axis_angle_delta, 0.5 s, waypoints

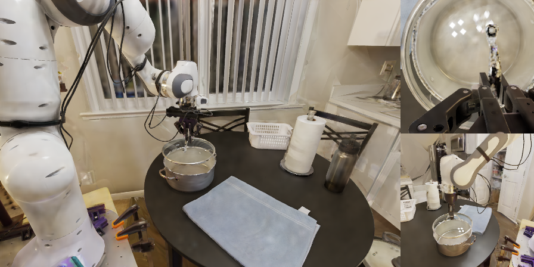R 498 212 213, 1 0 -100, -64 77 -1, 15. Camera 91 -482 628, 51 75 -43, 83 -56 1

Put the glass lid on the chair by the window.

position: 8.1 17.7 -0.2; rotation: 0.02 0.05 1.00 13.8; gripper: 0.0
